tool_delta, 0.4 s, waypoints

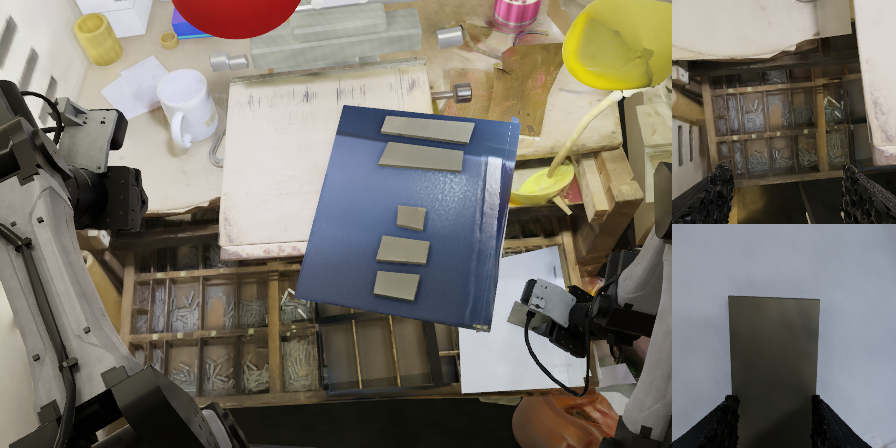R 274 1028 401, -41 84 34, 44 -15 89, 35. L -301 584 391, 4 88 48, 100 -1 -7, 50. Camera 816, -7 86 51, 100 8 0

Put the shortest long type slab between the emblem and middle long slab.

R525495455504495499465 L500500500500500500501
